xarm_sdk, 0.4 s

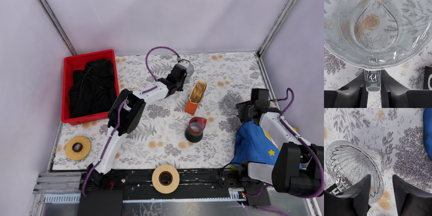R 302 -333 77, 52 -19 -84, -85 -25 -47, 36. L 498 -57 44, 71 -32 -63, -40 -91 0, 15. Camera -110 27 892, 48 1 -88, -1 -100 -2
right.set_servo_cartesian([301.7, -332.9, 77.0, -150.8, -16.9, -82.6])
right.set_gripper_position(349)
left.set_servo_cartesian([498.0, -56.8, 43.8, 179.6, -50.8, -23.5])
left.set_gripper_position(145)

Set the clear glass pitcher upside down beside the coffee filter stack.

right.set_servo_cartesian([303.2, -332.8, 75.1, -150.5, -17.8, -83.1])
right.set_gripper_position(356)
left.set_servo_cartesian([492.0, -52.7, 31.0, 180.1, -49.7, -23.9])
left.set_gripper_position(0)
